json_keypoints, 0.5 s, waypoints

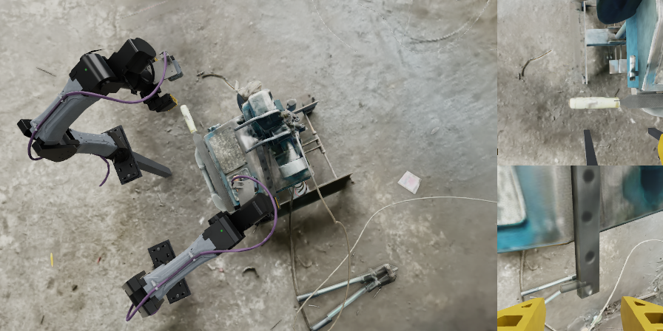R 401 -151 938, 53 6 -85, 84 -13 52, 42. L 279 275 1031, 47 -1 -88, -1 -100 1, 93. Camera 356 -130 1962, 5 11 -99, 91 -41 0
{"right": {"points": [337.3, -157.4, 1039.5, 374.4, -146.7, 921.6, 427.1, -154.7, 954.0]}, "left": {"points": [222.7, 276.3, 1137.1, 279.0, 218.7, 1031.7, 279.7, 331.7, 1030.9]}}

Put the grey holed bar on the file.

{"right": {"points": [374.2, -150.6, 989.2, 413.2, -140.7, 872.1, 464.8, -148.4, 904.8]}}
